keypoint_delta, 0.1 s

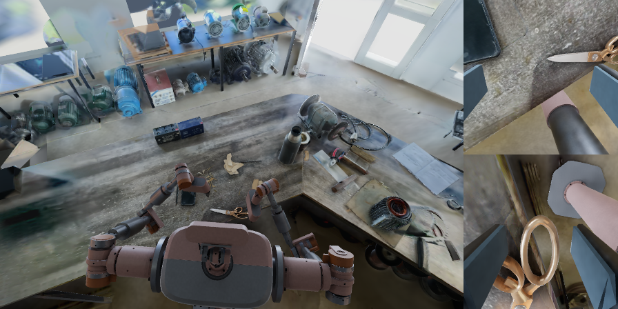R 111 1357 475, -13 99 -2, 12 -1 -99, 45. L -147 1217 531, 18 98 3, 97 -18 -18, 78. Camera 1388, 1 84 54, 100 -1 0

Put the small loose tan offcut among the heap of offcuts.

R500483500501499496500499505 L500500500504499499496501501
